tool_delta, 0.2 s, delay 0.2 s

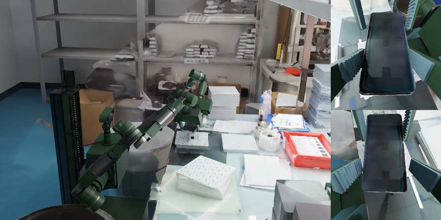R 131 761 1815, 22 82 54, 93 0 -37, 86. L 156 767 1882, -25 74 -62, -93 0 37, 76. Base. Camera 873, 0 34 94, 100 0 0

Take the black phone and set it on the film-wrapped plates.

R502501493500500500500 L500500501500500500459 B500500500
